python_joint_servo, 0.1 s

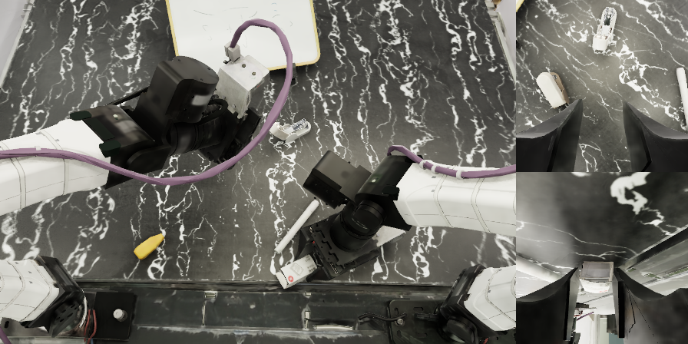R joints 53 82 35 -38 -12 115, 88 -82 13, -10 19 -98, -88 -48 0, 35. L joints -45 75 47 -8 0 0, 264 44 134, 57 -56 -60, -71 -71 -2, 42. Camera -108 7 707, 47 0 -88, 2 -100 1
right.servo_j([0.919, 1.424, 0.618, -0.672, -0.205, 2.013])
right.gripper.move(0.035)
left.servo_j([-0.784, 1.316, 0.813, -0.143, -0.004, 0.004])
left.gripper.move(0.042)

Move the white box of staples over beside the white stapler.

right.servo_j([0.917, 1.424, 0.627, -0.681, -0.205, 2.011])
right.gripper.move(0.030)
left.gripper.move(0.043)
